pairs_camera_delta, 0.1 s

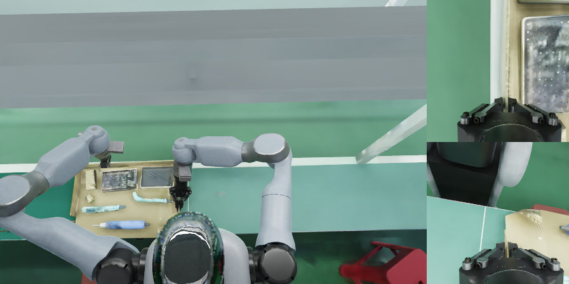R -150 294 1235, -13 89 44, -97 -3 -24, 6. L -479 107 1318, -17 39 90, 4 92 -39, 8. Camera 1285, -1 -38 -92

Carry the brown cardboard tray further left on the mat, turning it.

R: position x=+3 y=+4 z=+8 rotation rx=+0.6 ry=+0.6 rz=+0.3 grip=-6 | L: position x=+1 y=+4 z=+5 rotation rx=-0.3 ry=+0.1 rz=-0.1 grip=-8
